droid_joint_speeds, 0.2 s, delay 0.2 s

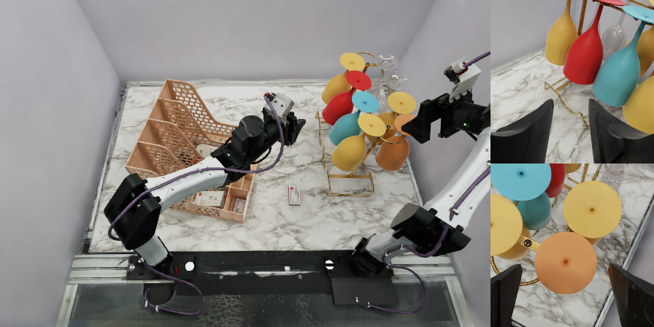R joints -40 86 117 -88 -50 -53, 281 -394 384, 76 38 -53, 47 -88 4, 87. L joints -52 93 68 27 -5 -7, 339 -100 313, 69 -72 4, -72 -68 11, 37. Camera -167 46 973, 48 0 -88, -1 -100 0

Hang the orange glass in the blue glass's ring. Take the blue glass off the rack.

[-0.01, 0.01, 0.02, -0.04, 0.00, -0.02, 0.00, -0.03, 0.43, 0.34, 0.21, 0.29, 0.05, 0.59]
